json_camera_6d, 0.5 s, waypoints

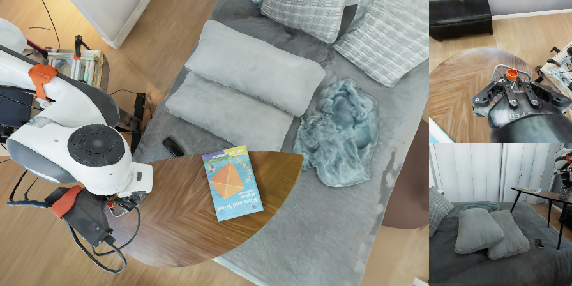R -296 170 529, -35 49 80, -76 -64 6, 27. Camera 622, 0 -13 -99
{"arm": {"position": [-0.296, 0.170, 0.529], "rotation": [-0.539, 0.589, -0.602, -0.765, -0.641, 0.058], "gripper": 0.027}}

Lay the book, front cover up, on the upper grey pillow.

{"arm": {"position": [-0.291, 0.173, 0.523], "rotation": [-0.549, 0.566, -0.615, -0.759, -0.645, 0.083], "gripper": 0.038}}
